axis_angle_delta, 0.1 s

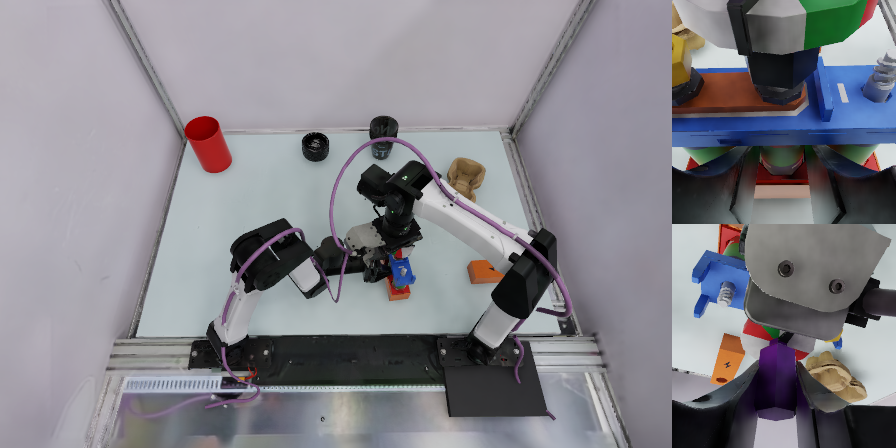R 223 -117 199, 1 1 -100, 90 44 1, 26. L 222 -110 71, 14 -99 -6, -99 -14 -1, 36. Camera -183 30 969, 51 1 -86, 0 -100 -2

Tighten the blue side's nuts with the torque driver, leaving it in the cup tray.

right position: -0.7 0.0 -0.1; rotation: -0.02 0.04 -1.00 17.4; gripper: 1.3
left position: 0.0 0.0 0.0; rotation: -0.10 0.96 0.27 0.1; gripper: 2.0
